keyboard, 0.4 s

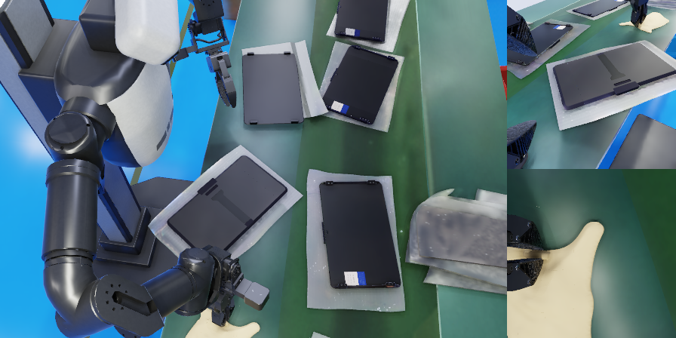R -77 1226 288, 2 96 -29, -51 -24 -83, 9. L -68 1070 887, 26 71 -66, -26 71 66, 80. Camera 1242, 0 85 53, 100 0 0

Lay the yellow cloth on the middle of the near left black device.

R> r13 w5 x9 L> x1
